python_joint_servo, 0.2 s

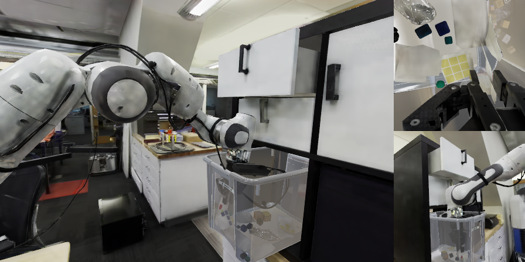R joints -9 44 19 -80 -9 114 -70, 684 89 162, -15 6 -99, -97 15 16, 25. Camera 227 -454 542, 49 86 -15, 87 -49 2
arm.servo_j([-0.148, 0.766, 0.339, -1.394, -0.161, 1.985, -1.229])
arm.gripper.move(0.025)

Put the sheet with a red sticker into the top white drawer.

arm.servo_j([-0.192, 0.749, 0.379, -1.441, -0.154, 2.049, -1.365])
arm.gripper.move(0.026)
